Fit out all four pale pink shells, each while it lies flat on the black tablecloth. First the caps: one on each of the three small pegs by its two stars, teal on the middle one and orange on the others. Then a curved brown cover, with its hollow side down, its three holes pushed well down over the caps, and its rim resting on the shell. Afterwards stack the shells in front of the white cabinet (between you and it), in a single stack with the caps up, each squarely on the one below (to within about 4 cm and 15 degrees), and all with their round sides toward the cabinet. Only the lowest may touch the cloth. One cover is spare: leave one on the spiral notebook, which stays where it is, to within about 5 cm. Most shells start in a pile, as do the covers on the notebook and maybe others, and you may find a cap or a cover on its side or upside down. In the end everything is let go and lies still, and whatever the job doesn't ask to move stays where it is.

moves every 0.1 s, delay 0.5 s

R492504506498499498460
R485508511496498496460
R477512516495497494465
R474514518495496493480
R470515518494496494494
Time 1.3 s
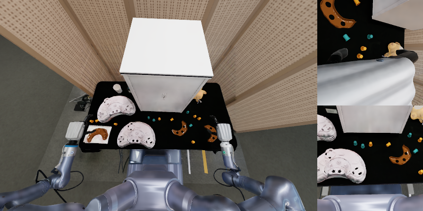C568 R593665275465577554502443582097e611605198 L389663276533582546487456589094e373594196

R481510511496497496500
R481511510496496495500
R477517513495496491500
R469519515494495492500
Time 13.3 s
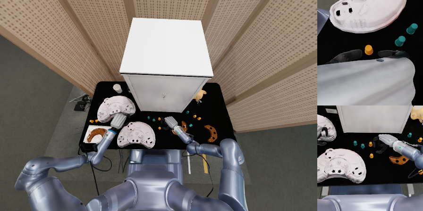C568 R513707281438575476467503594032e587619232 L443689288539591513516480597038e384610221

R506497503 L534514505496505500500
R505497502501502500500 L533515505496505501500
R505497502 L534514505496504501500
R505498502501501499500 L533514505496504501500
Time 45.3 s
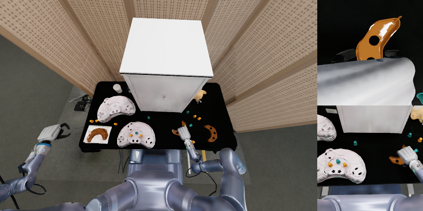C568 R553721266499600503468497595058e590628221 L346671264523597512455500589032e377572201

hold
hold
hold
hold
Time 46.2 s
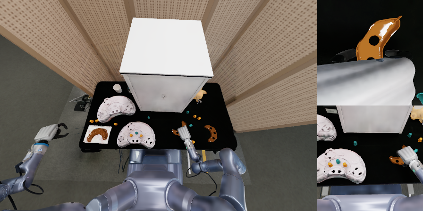C568 R553721266499600503468497595058e590628221 L344670264523597512453500588032e378571202

R500500500500500500460 L520500503498503494505
R500500500500500500460 L528500504497502491500
L535500505497503488500
L534499506497503489500
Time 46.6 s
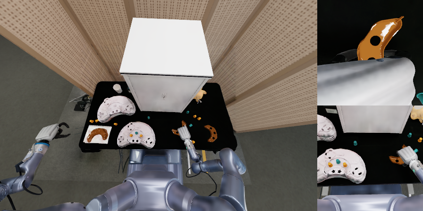C568 R553721266499600503468497595048e590628221 L348670264529595511453504588051e378569202

L534500505496503490500
L536500506496503489500
L521501503497502494500
R500496500 L521501503497502495500
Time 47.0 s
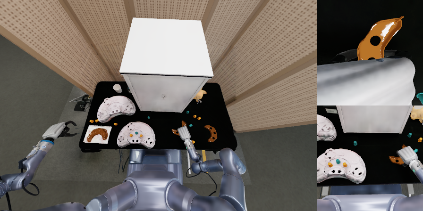C568 R553721266499600503468497595048e590628221 L359669266542591507457513589059e380566203

R500492500 L529501504497502491500
R501489502 L536501506497503489500
R501493503 L521501503497502494500
R498488503501499503490 L522501503497502494500
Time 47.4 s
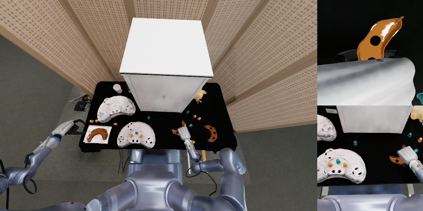C568 R553721266499600503468497595048e591627221 L373669268555583501463524590059e381564205

R495481502501497507490 L529501504496502491500
R494477503501496507490 L536502505496503490500
R497486502501497503490 L522502502498502494500
R492483501501497506490 L523502503497502494500
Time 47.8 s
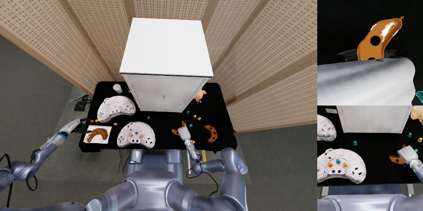C568 R553719266499600503467497595048e592625222 L384669270565576497468531589059e382563207

R487476500502495510490 L530502505496502491500
R486472502503494510490 L537502506496503490500
R492483501502497505490 L521502503497502494500
R491483501502497505490 L522501503497502494500
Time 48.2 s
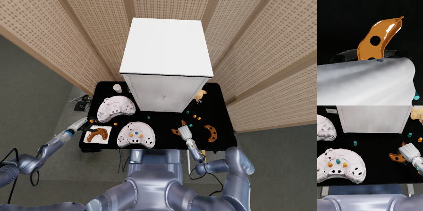C568 R551712266491600504465493593048e595621223 L395669272573568492474539588059e383563210

R485477501502495509490 L529501504496502491500
R483473502503494510490 L536502505496503490500
R490484501502496505490 L520502502497502495500
R490485501502496506490 L521501503497502494500
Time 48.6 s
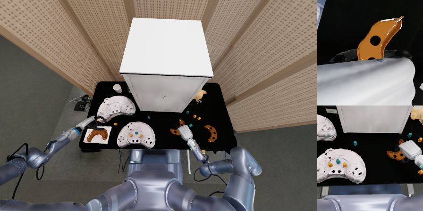C568 R546704266478597505461487591048e597616223 L406670274581558487481546587059e384565214

R485480500503495509490 L529502505496502491500
R483476501504495509490 L537502505496503490500
R490486501503497505490 L522501502497502494500
R489486501503497506490 L521500503497502494500
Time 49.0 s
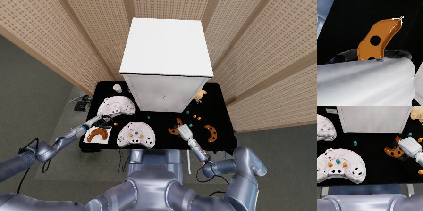C568 R540695266466594506458480588048e598612224 L418670276587547482489552584059e385567218

R484481501503496509490 L528501505496502491500
R481478501504494510490 L537501505495503489500
R488486501503496506490 L522501502497502494500
R488487501503497506490 L522501503498502494500
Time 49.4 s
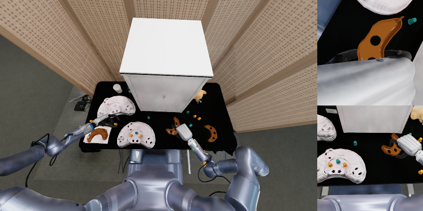C568 R534688266455589506455472585048e599611224 L429670278591535478497558581059e387570223

R484483500503496509490 L530500505496502491500
R481480500504495510490 L538499505495503489500
R488487501503497505490 L522500503497502494500
R489488501503497505490 L522501502497502494500
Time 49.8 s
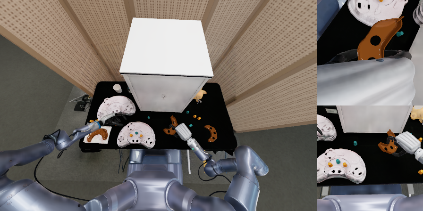C568 R529682266445583506454464581048e598611225 L440670280594523475506562578059e389574228

R485484500503495509490 L529500505495502491500
R482481500504495510490 L538499504495504489500
R489489500503497505490 L522500502498503494500
R489489500503497506490 L522500501497502494500
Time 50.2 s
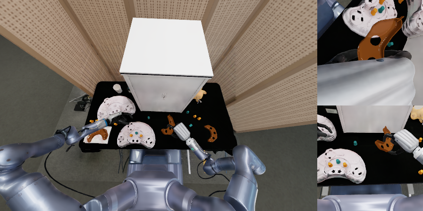C568 R523676265436576506455456577048e597612225 L451669282596510472515566574059e393579233

R486486500503496509490 L529499505495501491500
R484483500504495510490 L537498504495503489500
R485485500504495509490 L536497504495503489500
R487487500504496508490 L534496503495503490500
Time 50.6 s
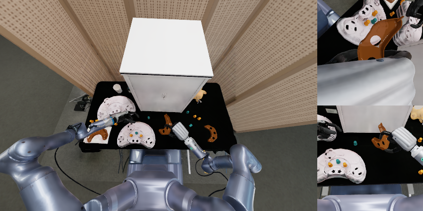C568 R517670265428569505456448573048e596614226 L462669284595497470525568570059e397584238

R489489500504497507490 L530496502496503491500
R492491500503498505490 L523497502497502493500
R493492500502498504490 L518497499498502495500
R494493500502498504490 L515497498498502497500
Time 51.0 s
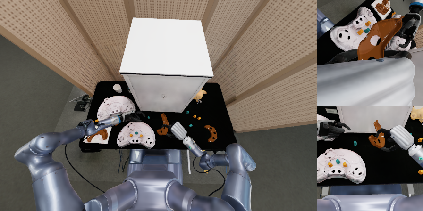C568 R512665265419559503459440569048e593618227 L474668286593482469534569564059e402590243

R495494500502498504490 L512496498
R496495500501498503490 L510497499499500498500
R497496501501499502490 L508498499
R497496500501499502490 L508499499
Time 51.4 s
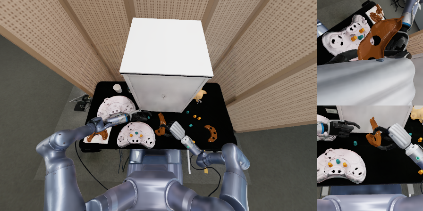C568 R508662265415552502461434565048e591621227 L485667288590470468544568559059e408597246

R497496500501499502490 L508499499499501499500
R497496500502499502490 L507498499
R497496500 L506499498500501498500
R498497500 L503500499
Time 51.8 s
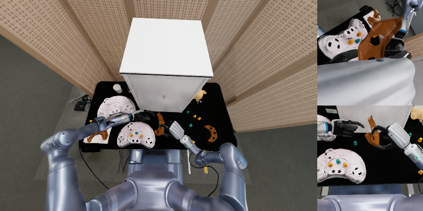C568 R507660265412548501463431563048e589622228 L489665287589467468546567558059e410597247

R499498501 L501500499
hold
hold
hold
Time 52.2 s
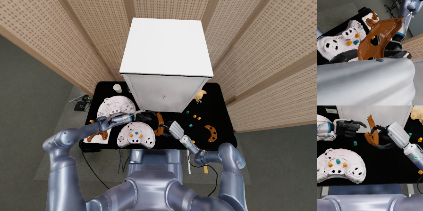C568 R506659264411546500464430561048e588623228 L492665287588465467548567557059e411598247

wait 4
L509497496
L516494494499500500500
L516493496
L512494498
L509496498
L508496499
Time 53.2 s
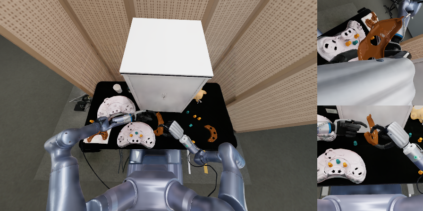C568 R505658264411546500464429561048e588623228 L493664286587464467548567557059e411598247

L504498501
L504497501
L505497500
L507496499
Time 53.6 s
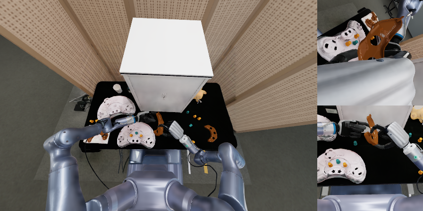C568 R505658265411546500464429561048e588623228 L499662284587464467549567556059e412596248

L506497499
L504498500
hold
hold
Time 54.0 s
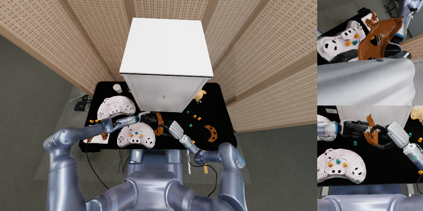C568 R505658265411546500464429561048e588623228 L501661283587464468549567556059e412595248

hold
hold
hold
L500500501500500499460
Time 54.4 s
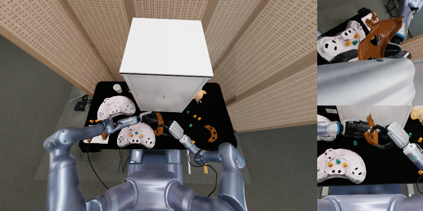C568 R505658265411546500464429561048e588623228 L503660282587464468549567556059e413595248

L500500500500500499460
L500500499500500500463
L499501499499500500466
L500501499499500500466
L500501500500500500466
hold
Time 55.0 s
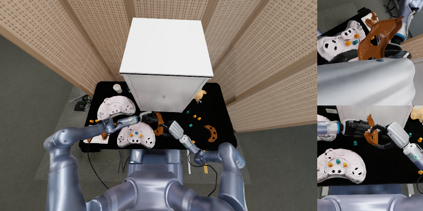C568 R506658265411546500464429561048e588623228 L504660283587463468549567556040e413595248

hold
hold
hold
R500500500500500501522
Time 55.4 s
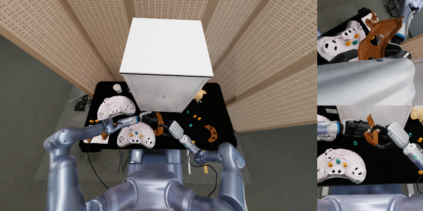C568 R506658265411546500464429561048e588623228 L504660283587463468549567556039e413595248

R500500500500500501522
R500499499500500501515
R500501499499500500505
R513495500
R523491501
R525490501
R513495499
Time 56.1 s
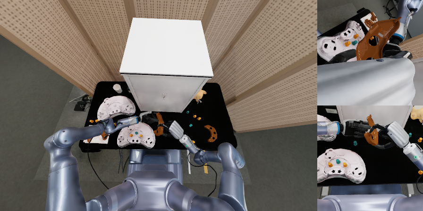C568 R505658265411545500465429561057e588623228 L504660283587463468549567556039e413595248

R511496500
R512495499
R513495500
R510496500
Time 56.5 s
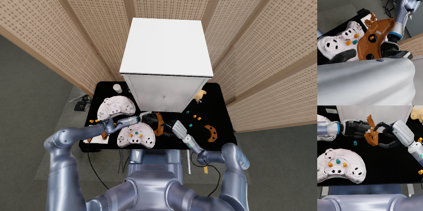C568 R511655265410544500465429561058e591620227 L504661283587463468549567556039e413595248

R508497500
R507497499
R507497499
R507497500
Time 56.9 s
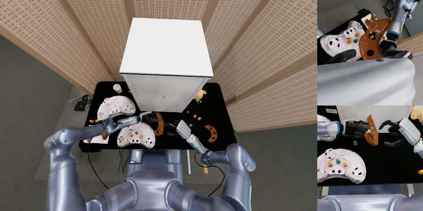C568 R516653265410545500465429561058e594617227 L504660283587463468549567556039e413595248

R507498500
R504500500
R502501500
hold
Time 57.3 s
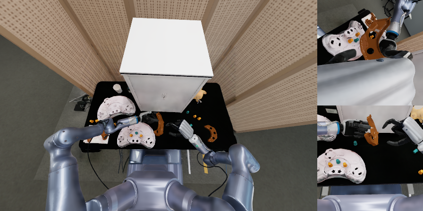C568 R519651265411545500465429561058e595615226 L503660283587463468549567556039e413595248

hold
R511509502502502493472 L495504495506502503490
R521518505503504486472 L490509490512504506490
R526522507503505483490 L486512490513504508490
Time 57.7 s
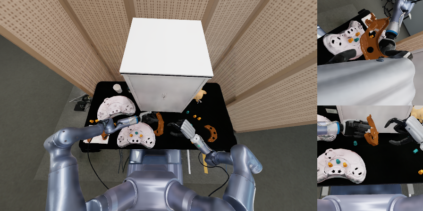C568 R521650265410545500465429561058e596614226 L503660283587463468549567556039e413595248

R526522507503506483500 L485512491514504508490
R525521507503506483500 L485512491514505508490
R524520506503506484500 L485512491514505509490
R523519506503505484500 L485512491514506510490
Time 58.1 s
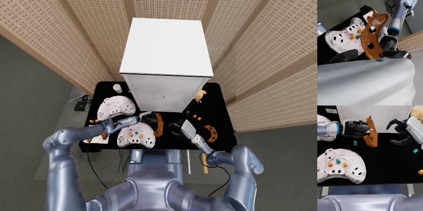C568 R524653265414550503461430560041e597612225 L502661281587468463548564559038e411595248

R522519506502505484500 L485511492513506509490
R521518506503506484500 L485512492514506509490
R521518505503505485500 L486512492514506509490
R520518505502505486500 L486512493513506509490
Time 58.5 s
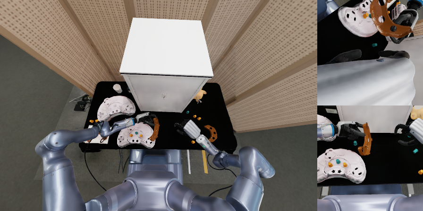C568 R534661268429570513450438560034e601607224 L496666277587488452546556569038e406594245

R520518506502505485500 L487511493513506510490
R519517505502505486500 L487511493513506510490
R519516505502505486500 L487510494512506509490
R519516504502505487500 L487512494512506510490
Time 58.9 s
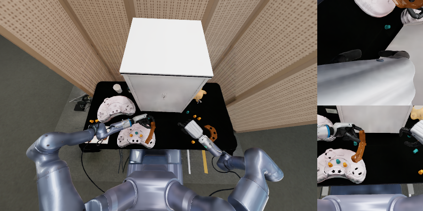C568 R543669271449583522441448561034e602603222 L490671273581512443546546576038e402592243

R518516504502505487500 L488511494513507510490
R517516504502505487500 L488510494512507510490
R516515504501504488500 L488511495512506510490
R515515504501504489500 L489511494512506510490
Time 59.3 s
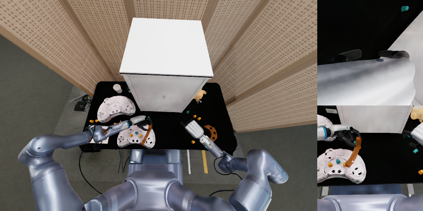C568 R551675273469591529435458563034e603601222 L485676270572535440548536580038e399591240

R515515504502505489500 L490511494512506510490
R514514504502505489500 L490510495511506510490
R514514503502504490500 L490510494511506510490
R513513503502504490500 L491510494511506510490
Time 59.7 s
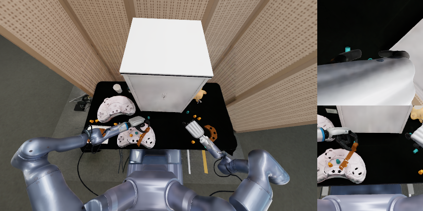C568 R558682275490594534432469566034e604601221 L480681268558558443553527581038e396590238

R514514504501504490500 L492510494511506510490
R512513504501504491500 L492511495511506510490
R513513504502503491500 L493510494511506510490
R512513503501503492500 L494510494511507510490
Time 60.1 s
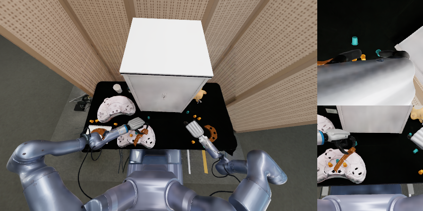C568 R565687277508592537431478569034e604603221 L475685266542577451558519579038e393590236

R512512503501503492500 L495510494511507510490
R511511503501503492500 L496511495512507511490
R511511503501503492500 L497511494511506510490
R510511503501503494500 L497511494511506510490
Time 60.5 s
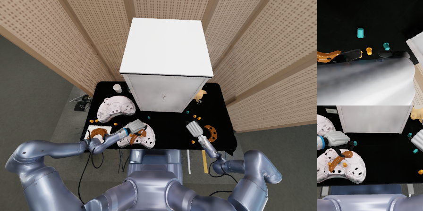C568 R571692279524589539432486572034e603606220 L471689264524590464563514576038e394590236

R509511502501503494500 L496511494511507511490
R509509502501503494500 L498511493511507511490
R508509502501502495500 L498512494512507511490
R507508502501502496500 L499512494511507510490
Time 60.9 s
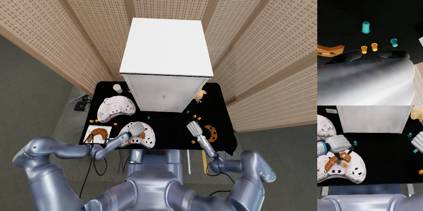C568 R576696280537584540434493575034e602610220 L468694262505598480569511571038e397592239

R506507501500502497500 L500512494510507509490
R503504501 L501508496506504506490
R502502500500501499500 L501507497504502504490
R501502500 L500507499504502504490
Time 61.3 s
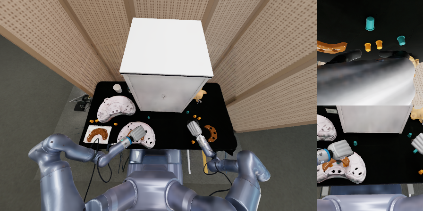C568 R579700282546579540436497577034e601614219 L466698261487599499575510566038e402599242

R502502500500500499500 L500508497503502503490
R502502500 L500508498503502503490
R501502500 L500508498504503503490
R500502499 L500507499503502503490
